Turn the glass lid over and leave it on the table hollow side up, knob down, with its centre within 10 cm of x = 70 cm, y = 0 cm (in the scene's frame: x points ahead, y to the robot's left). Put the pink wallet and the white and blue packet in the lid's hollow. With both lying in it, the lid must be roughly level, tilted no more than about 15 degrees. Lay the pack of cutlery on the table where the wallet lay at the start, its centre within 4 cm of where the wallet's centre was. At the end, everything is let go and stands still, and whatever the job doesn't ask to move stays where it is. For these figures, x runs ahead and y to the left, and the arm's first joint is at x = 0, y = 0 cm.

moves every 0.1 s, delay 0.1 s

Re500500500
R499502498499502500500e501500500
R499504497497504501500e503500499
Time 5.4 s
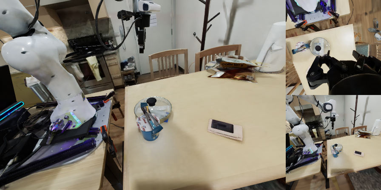C533 R495534409482598503508499600089e403425364

R498507494495507501500e505500498
R498509491493509501500e507500498
R497512489491512501500e508500497
R497514487489514501500e510500497
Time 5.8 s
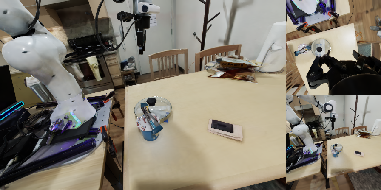C533 R495536407481598499515504599089e405425364

R497515485488516500500e511500497
R496517483486517500500e513500498
R496518481485519499500e514501498
R496519480483520498500e515501499
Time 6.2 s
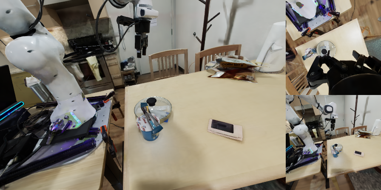C533 R493540403480598491529514595089e407425363

R497520479482521497500e516501500
R497521478481522496500e516501502
R498521477481522494500e516502503
R498520476480522492500e516502504
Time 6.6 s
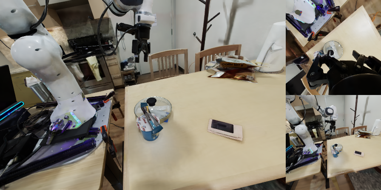C533 R492547396480595477550530581089e412425363

R499519475479522491500e516502505
R500518475479522489500e515502506
R501517474479522487500e515503507
R502515474480521486500e514503508
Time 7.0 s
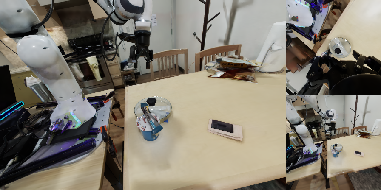C533 R492553389483591461570539560089e416426365

R503513474480520484500e513503509
R504511475481518483500e512503510
R505509476481517482500e511503510
R506508477483516481500e510503511
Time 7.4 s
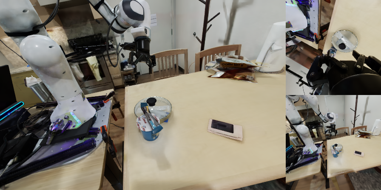C533 R493557382489584447585535538089e420426368

R507506478484515481500e509503511
R507504479485513481500e508503511
R508502480486512481500e506503511
R508501482487510482500e505503511
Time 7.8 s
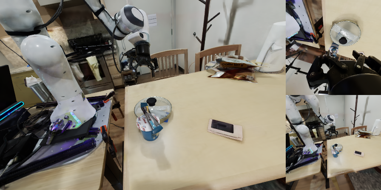C533 R496560376497577437595522522089e422427371

R507499484489509483500e504503511
R507498486490508485500e502502510
R506496488491506486500e501502509
R505496490492505488500e500501508
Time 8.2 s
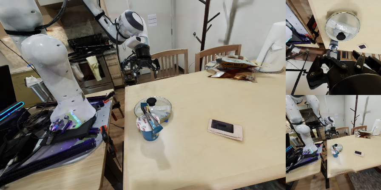C533 R498561372503571430599508512089e424428373

R504495491494504491500e499501506
R502495493495503494500e499500503
R501495494497502496500e499500501
R501495495497501498500
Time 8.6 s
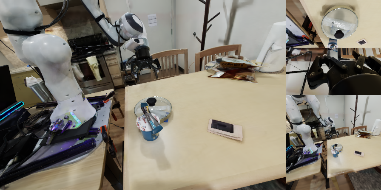C533 R499561371506568427600501509089e424428375

R501495495
R500495495
R500496497
R500497498
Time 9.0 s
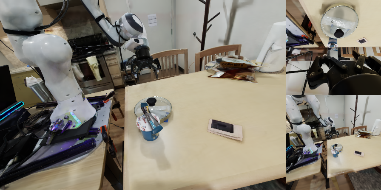C533 R499560370506567426600500509089e424429375

hold
hold
hold
hold
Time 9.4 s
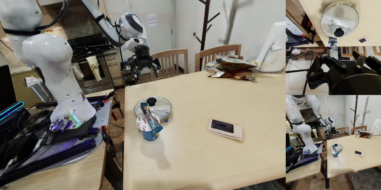C533 R499560370506566426600500509089e424429377

R500513498494500499500
R500526495487500498500
R501539493480500498500
R502548492476499498500
R505551494476499498500
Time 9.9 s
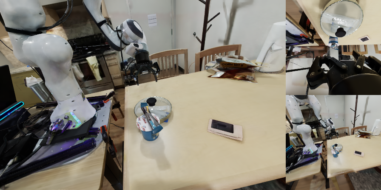C533 R497566367507556418600499508089e428434387

R506550495478499499500
R506540498484500499500e516554571
R505534498488501500500e509549557
R504529499492502500500
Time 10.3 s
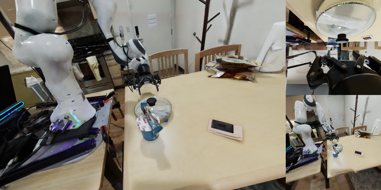C533 R498576365510539408599500510089e433446406

R504526499495502500500
R503522498497502500500
R502521497e497527526
R500520498499502501500e494526525
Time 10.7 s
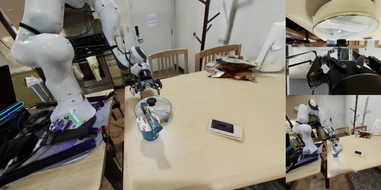C533 R499581364510533406600499510089e433454415

R500520499
R500520499499500502500
R500521498499500502500
R501520497e494525521
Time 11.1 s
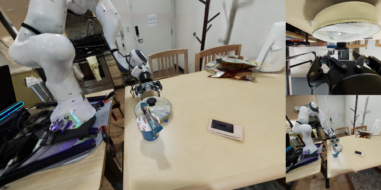C533 R499583364510530405599498510089e431459420

R500517498e494521517
R501514499501501503500
R500512500501501503500
R500511500502501504500
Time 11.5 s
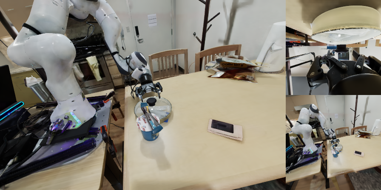C533 R499585364510529405599497510089e430463424

R500511499502501504500
R499510499502501504500
R499509499502501503500
R499507499
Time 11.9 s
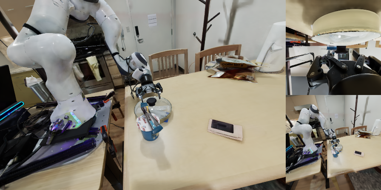C533 R499586364509530405600499509089e430464425

R500505499
R500502499
hold
hold
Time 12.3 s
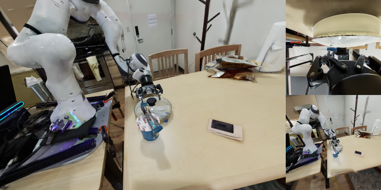C533 R499587363509530405600500509089e430465425

hold
hold
hold
hold
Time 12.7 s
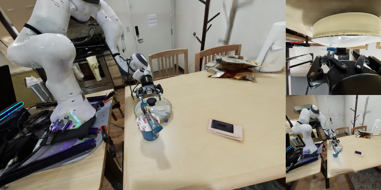C533 R499587363508530405600500509089e430465425

hold
R499500501500500500460
R499500501500500500460
R499500501500500500460
R499500501500500500460
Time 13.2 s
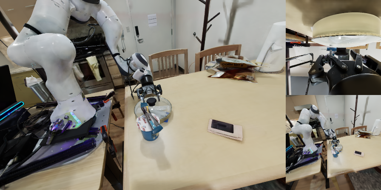C533 R499587363508530405600500509065e430465425

R499500501500500500466
R499500500500500500476
R499500500500500500476
R499500500500500500476
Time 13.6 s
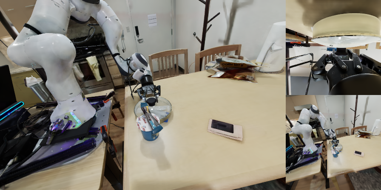C533 R499587363509531405600500509055e430465425

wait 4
R500491502
R500482504
R502474508
R504467511e482482494
R509464514499496500490e477484497
R514464517498492500490
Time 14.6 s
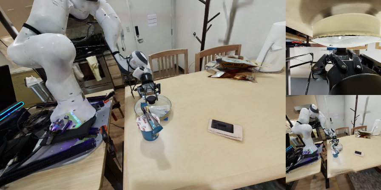C533 R501584367509533406600500510055e429462424

R522468522497485500490
R529470525496479499490
R525476518496483499490
R529475514497483501490
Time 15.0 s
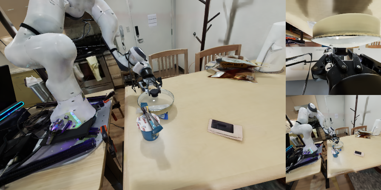C533 R507579375523533408597500525055e424459423

R534473512496482503490e480495501
R538471511496482505490e483493500
R544462511494484510490
R549455512491485516490
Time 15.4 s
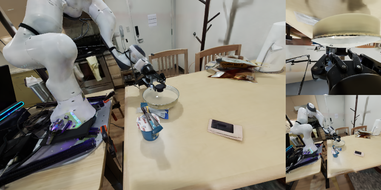C533 R517575379536532412592505539055e422458423

R554448511489487520490
R559444510489488522490
R544455505484487530490
R527466501480485538490
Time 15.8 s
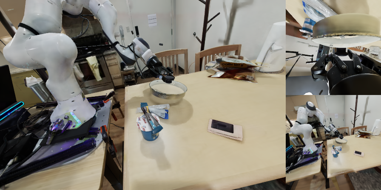C533 R531565382540533415582530550055e424456420

R512477500474481549490
R503484502470478557490
R501486503468476562490
R502485503467475564490
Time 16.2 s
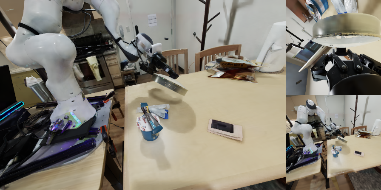C533 R533563381539533414541577549055e429453416

R503484502466474565490
R504484502466474566490
R503484501466474566490
R503485501466474567490e510489483
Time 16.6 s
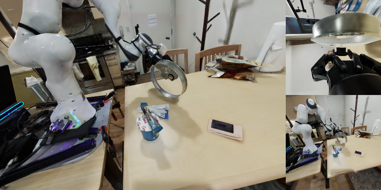C533 R533563382540533414471593523055e432451413

R503485501468476563490e509490484
R503485501469477559490
R518488499477481546490
R532492498484484535490
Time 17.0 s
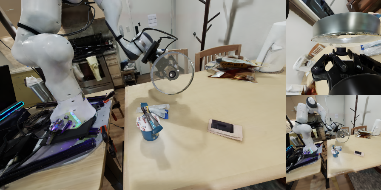C533 R534562382539534415421560488055e436449409

R532493498489489523490
R539500498492490519490
R544506499493490518490
R545511500493491516490
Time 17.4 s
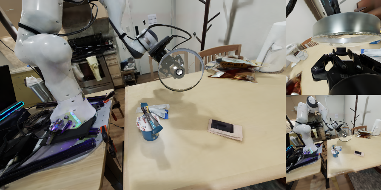C533 R542562380539538416412541478055e439449406

R548517501493490516490
R548523501493490517490
R543524503493491516490
R541529503493491516490
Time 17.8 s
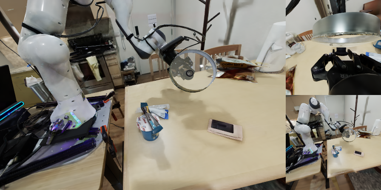C533 R555566379539543418408523468055e447455406

R540534504493492516490
R531529505494493513490
R527533505495494511490
R523537506495494511490
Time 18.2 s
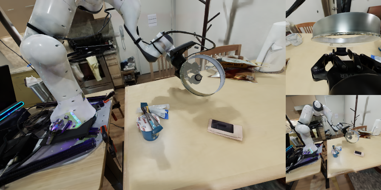C533 R563574378537545419408509462055e455462406

R518541506495495509490
R514545506496495507490
R511546505499496505490
R508544505502497505490
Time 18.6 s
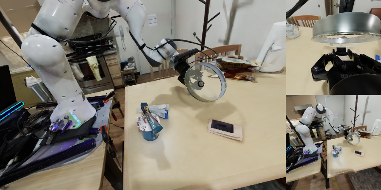C533 R566586378537548420409502459055e460470407

R507535505503498504490
R506529505505498505490
R505523506506498505490
R504521507507498505490
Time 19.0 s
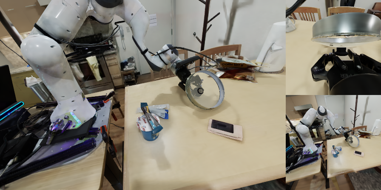C533 R567593378535553423409501459055e463474406

R501521507506498505490
R499522508506498505490
R497522508506498505490
R496522509506498505490
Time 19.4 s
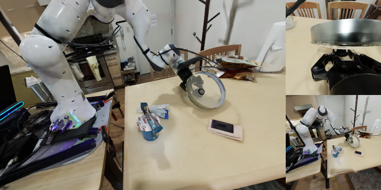C533 R568596379534558426409502460055e465474404

R496521508505498504490
R496520507504498504490
R496520507504498504490
R496518506503498504490
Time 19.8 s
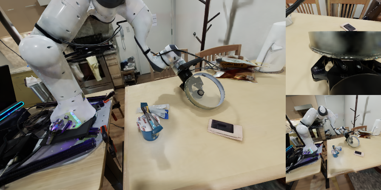C533 R568599380533562429409502460055e465474403

R496516506502498504490
R496514505501498503490
R496513505501498503490
R496512505500498502490
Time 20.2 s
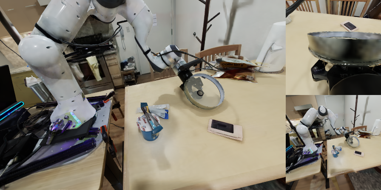C533 R568600380532563430409502460055e466474402

R496512505500498502490
R496512504
R497510504
R498507503
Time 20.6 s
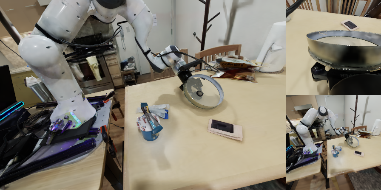C533 R567601381532564431409500458055e466475402

R498505502
R498505502
R498505502
R498505501
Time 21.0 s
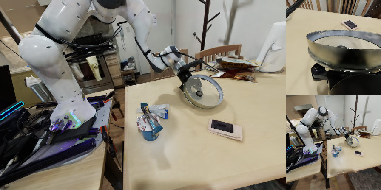C533 R567601381532564430409500458055e466475403

R498505501
R499505501
R499505501
R499505500
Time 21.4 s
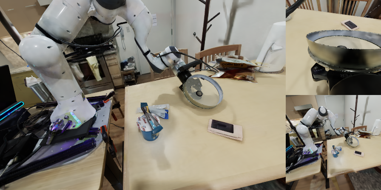C533 R567601381533563430409500458055e465476404

R499505500
R499505500
R499503501496500498490
R498501501492500496490
R498501502487500494490
R498502502483501491490
R499502501482501490490
R501502500482500489490
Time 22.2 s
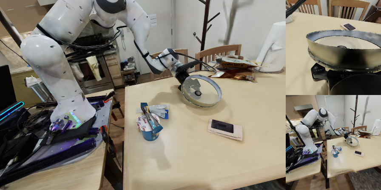C533 R566601382535553423409498458055e463481409

R503502498486500491490
R504502497490500493490
R504502497495500495490
R505502497498501496490
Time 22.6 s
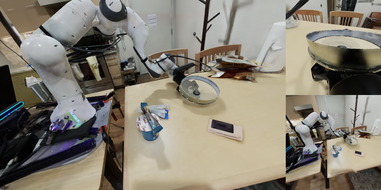C533 R565602383538541417410497457055e462487414

R505501496499501497534
R505501496500500497534
R505501496500500497534
R505498496500501497525
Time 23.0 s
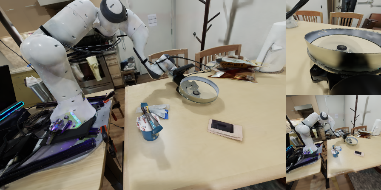C533 R565603382538540417409498458073e461489415

R506497498500500498515
R507496499500500498506
R505495498
R503495497
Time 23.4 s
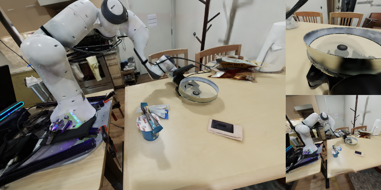C533 R566603383539540417409500458089e462489415

R501495497
R499496499
R498496500
R497496501
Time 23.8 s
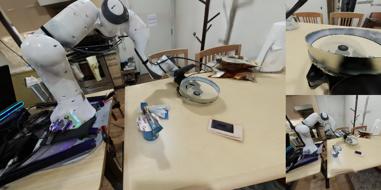C533 R567603382539539417409500458089e463490414

R497496500
R494495507
R491495514
R487494524
R484493531
R480493538
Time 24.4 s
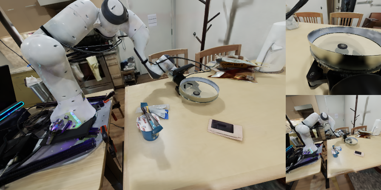C533 R565603387539539417410500457089e461489415

R477494543
R480496533
R480495533502501501500
R479494533503502502500
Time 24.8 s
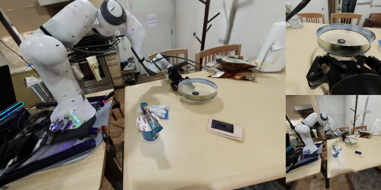C533 R560601399541538417410500456089e458488418

R479494533504502503500
R477483538510502506500
R475472541515502509500
R477457533519501512500
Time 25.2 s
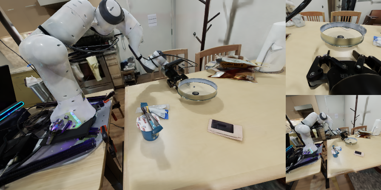C533 R556599410539545420410502457089e455483418

R478447524523501514500
R481461510518500512500
R483479501513500510500
R484498496508499507500
